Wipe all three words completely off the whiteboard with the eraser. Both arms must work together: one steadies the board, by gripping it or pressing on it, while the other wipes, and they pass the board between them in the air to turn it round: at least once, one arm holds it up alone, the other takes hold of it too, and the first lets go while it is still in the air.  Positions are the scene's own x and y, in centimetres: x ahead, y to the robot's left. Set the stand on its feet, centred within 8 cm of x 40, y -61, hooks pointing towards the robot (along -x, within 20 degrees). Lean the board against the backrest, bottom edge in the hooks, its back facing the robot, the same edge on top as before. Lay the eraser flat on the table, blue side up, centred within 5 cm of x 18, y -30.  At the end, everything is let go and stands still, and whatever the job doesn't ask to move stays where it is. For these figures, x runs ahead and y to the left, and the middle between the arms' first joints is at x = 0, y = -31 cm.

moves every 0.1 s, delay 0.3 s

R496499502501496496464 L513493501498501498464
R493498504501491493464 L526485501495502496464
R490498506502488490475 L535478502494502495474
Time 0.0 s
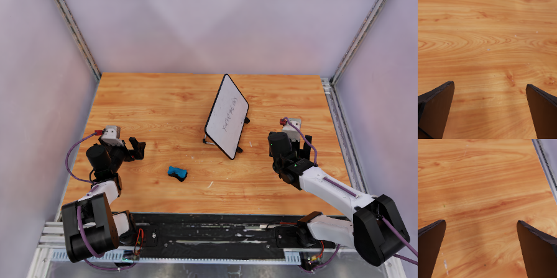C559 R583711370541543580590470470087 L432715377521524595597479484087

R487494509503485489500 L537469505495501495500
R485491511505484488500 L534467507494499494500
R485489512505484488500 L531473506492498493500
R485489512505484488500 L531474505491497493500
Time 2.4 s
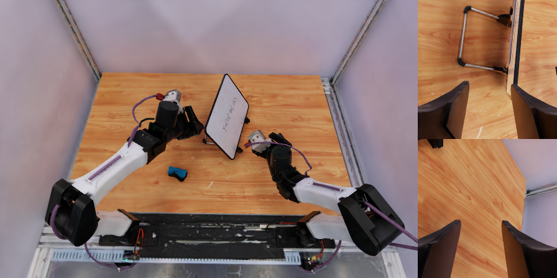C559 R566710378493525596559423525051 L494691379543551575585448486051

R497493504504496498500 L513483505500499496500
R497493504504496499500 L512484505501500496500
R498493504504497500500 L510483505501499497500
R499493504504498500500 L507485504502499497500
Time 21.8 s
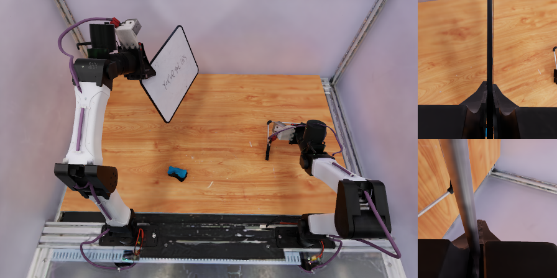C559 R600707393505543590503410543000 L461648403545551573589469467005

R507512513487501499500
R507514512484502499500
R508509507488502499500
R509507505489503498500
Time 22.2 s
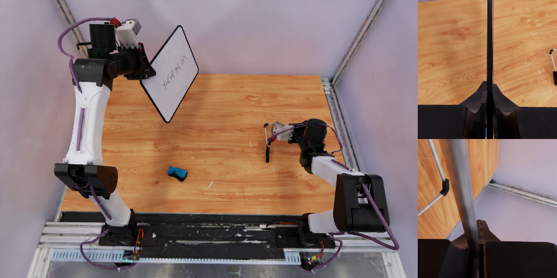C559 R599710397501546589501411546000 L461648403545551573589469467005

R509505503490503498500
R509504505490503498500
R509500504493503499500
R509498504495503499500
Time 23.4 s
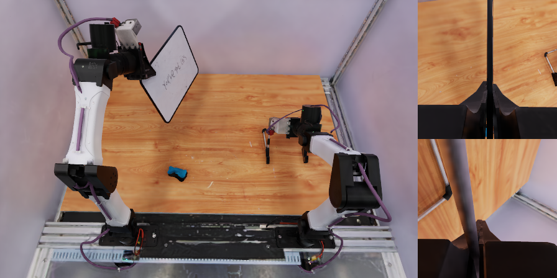C559 R598718402500567574500426567000 L461648403545551573589469467005

R509493502500503498500
R508493502501503498500
R508493503501503499500
R508493503502503499500
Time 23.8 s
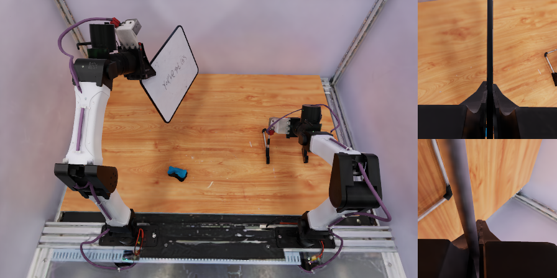C559 R598718402500568574500426568000 L461648403545551573589469467005

R508493503502503499500
R506494502502503499500
R503495502502502499500
R502495502
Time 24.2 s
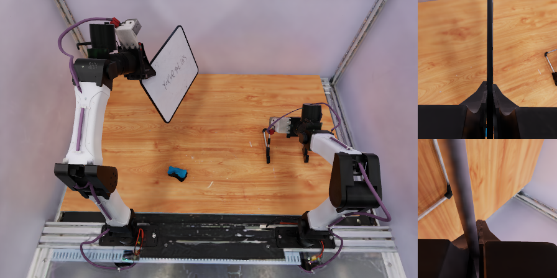C559 R599717402501568573501427568000 L461648403545551573589469467005

R502495502
R502496502
R501496502
R501496502
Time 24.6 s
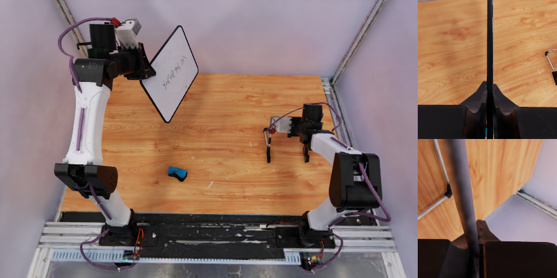C559 R600717402502568573501427568000 L461648403545551573589469467005

R500496502
R500496502
R500496502
R499497502
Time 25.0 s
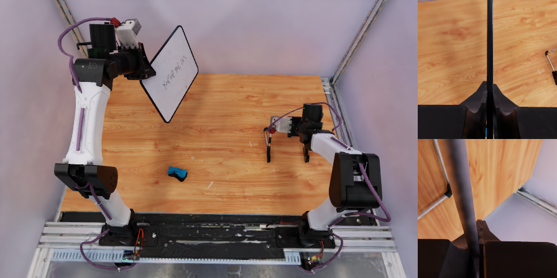C559 R600717402503568573502427568000 L461648403545551573589469467005

R499497502
R499498502
R499498501
R498498501
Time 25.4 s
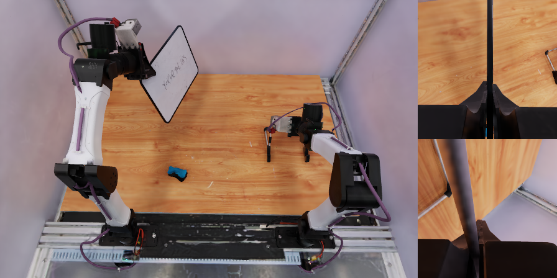C559 R601717402504568573502426568000 L461648403545551573589469467005

R498499501
R498499501
R498499501
R498499501
R498499501
R498499501
R498499501
R498499501501499500540
R498499501501499500540
R498499501500499500537
R498500500500499501507
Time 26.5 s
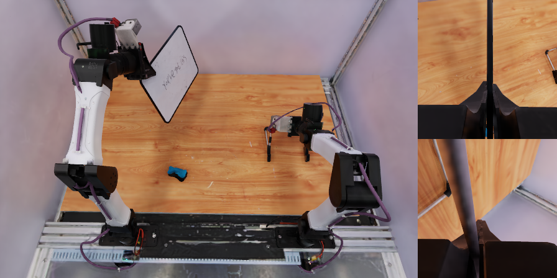C559 R601717402504567574502426567007 L461648403545551573589469467005

R498501499
R498501499
R498501499
R498501499
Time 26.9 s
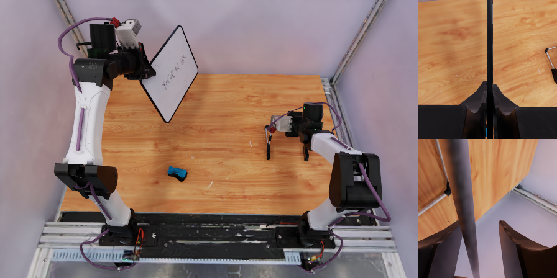C559 R601716403504567574501426567044 L461648403545551573589469467005

R495491489500499501511 L506511502500503499496
R491480479500499500511 L512522504499506498496
R491477475499500500507 L513525505499507497496
R489476468 L518524506501509496496
R487483463495500501500 L521520507503511495496
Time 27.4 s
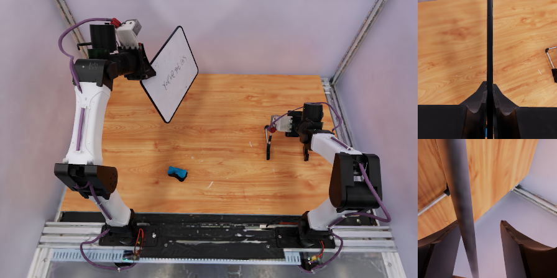C559 R601715402504566575501425566051 L461650403545552573589469467005

R489493465493501501500 L520514506505511495496
R483496464492501503500 L522514505505512494496
R477498464491502504500 L523516506505513494496
R478503469490502504500 L520513504505512495496
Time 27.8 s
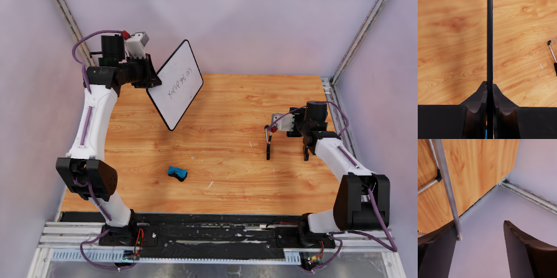C559 R597701395503563578500422563055 L465663405550555567586464464005

R472507473489503505500 L520513504505512495496
R469509478489505506500 L520513505504512495496
R461509481489505507500 L520517505503512495496
R469509484491505506500 L517515504502511496496
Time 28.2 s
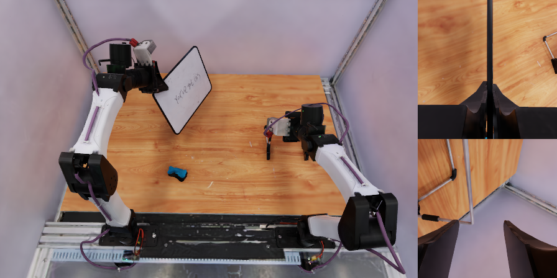C559 R590699387501567574500426567055 L469670407557552564582462458005

R472511484490506506500 L518521505501511496496
R471513483488507506500 L518527506500511496496
R463512483487507507500 L519534507499511496496
R468510486489506506500 L517531506498510497496
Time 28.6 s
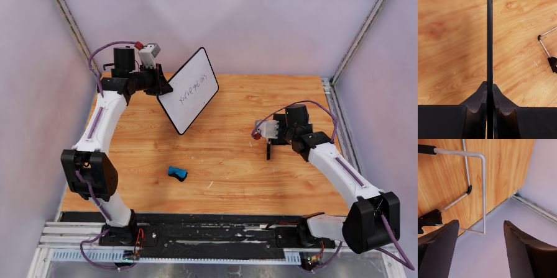C559 R578699383496572570504430572055 L472672407563548562578461451005

R470511484489507506500 L513522504498508497496
R471512483489507506500 L510511502499507498496
R463511482488506506500 L508506501500506498496
R469510484490505505500 L507506500500506498496
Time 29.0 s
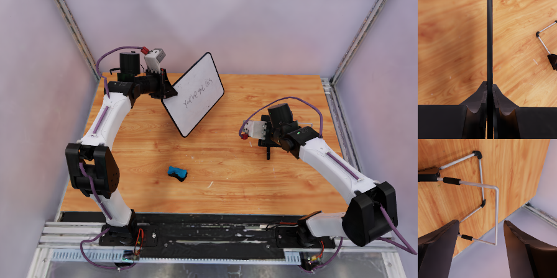C559 R566701380493577563509437577055 L475680409567547558575459448005

R470511484489506505500 L506507500499505498496
R470511483489506505500 L506508499499505498496
R463511482488506505500 L505508499498504499496
R469510484490505504500 L504508499498503499496
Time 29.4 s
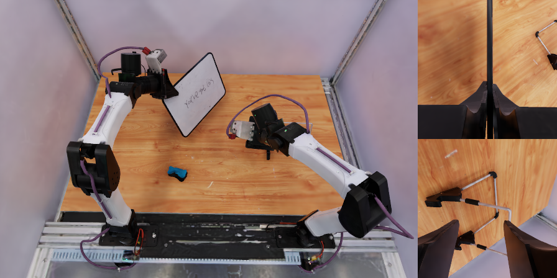C559 R554702377489581557513444582055 L476679410568546557573459446005

R470511483490505504500 L502505499
R469512483489505505500 L501502499
R461512482488505506500
R467512484489504505500
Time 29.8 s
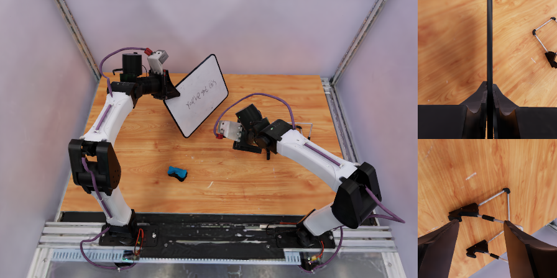C559 R544703374486584552517450585055 L477681410570545555571458444005

R467513482489504505500
R467513481488504505500
R460513480488504505500
R467513482489503504500
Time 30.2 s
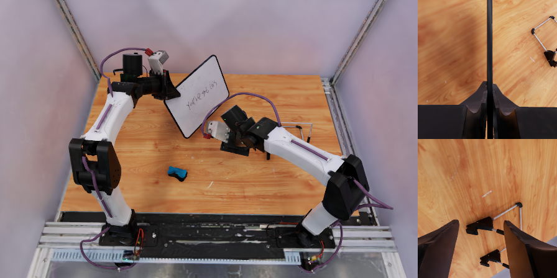C559 R532705370481587546521458588055 L477682410571545554570457443005

R467515481489503504500
R467515481488504504500
R460515481488504505500
R467514482489503504500
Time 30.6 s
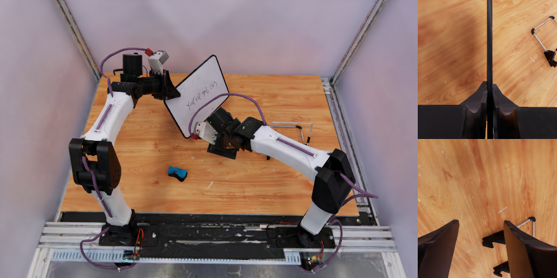C559 R520707367477589540524465591055 L477682410571545554570457443005

R468516480489503504500
R468516480489503504500
R460516480488503505500
R467515482489502504500
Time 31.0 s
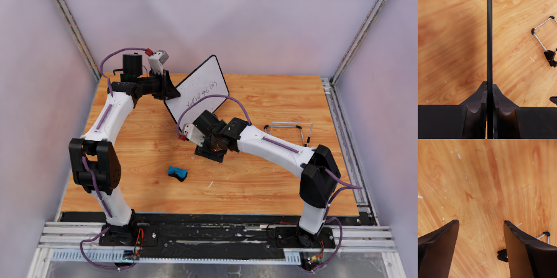C559 R509710364473590534527473592055 L477682410571545554570457443005

R467516481489502503500
R467516480489503503500
R461516480489503504500
R467516480489502503500
